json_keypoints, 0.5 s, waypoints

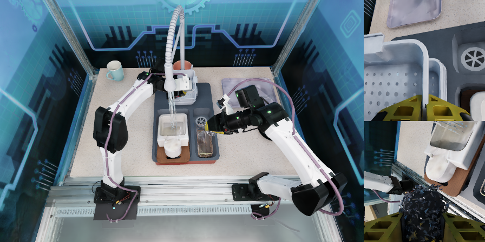R 186 -91 275, 6 78 -62, 21 -61 -76, 31. L 432 1 192, 28 -66 -70, -94 -3 -35, 3. Camera -166 13 940, 50 0 -86, -1 -100 -1
{"right": {"points": [178.4, -185.5, 348.8, 180.5, -75.8, 293.9, 191.1, -106.9, 255.5]}, "left": {"points": [398.9, 79.7, 276.6, 421.7, 0.6, 188.5, 443.0, 1.2, 196.4]}}

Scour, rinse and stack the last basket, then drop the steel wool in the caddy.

{"right": {"points": [178.5, -185.5, 348.7, 183.8, -85.2, 282.4, 188.0, -97.6, 266.9]}, "left": {"points": [400.8, 78.3, 266.5, 423.0, 0.6, 177.2, 441.9, 1.1, 183.7]}}
